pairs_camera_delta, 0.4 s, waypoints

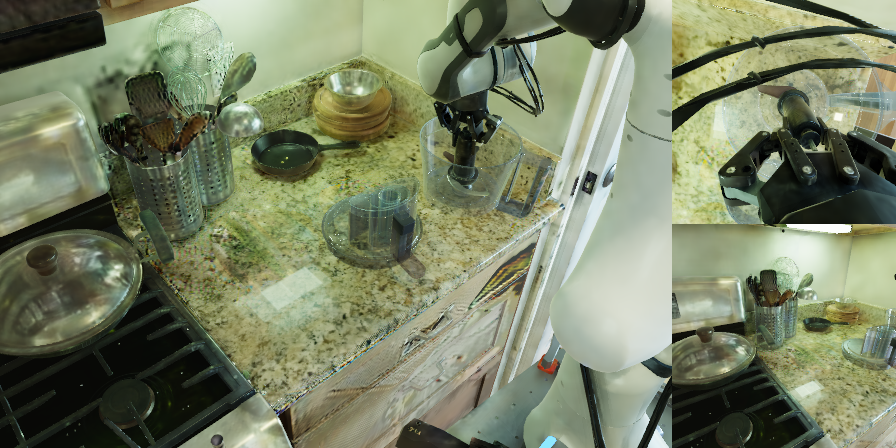R 263 -162 1181, 13 63 76, 77 42 -48, 41. Camera 797, 0 -75 -66

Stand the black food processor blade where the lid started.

position x=-6 y=-69 z=-83 rotation rx=-0.1 ry=+0.3 rz=+0.1 grip=-40
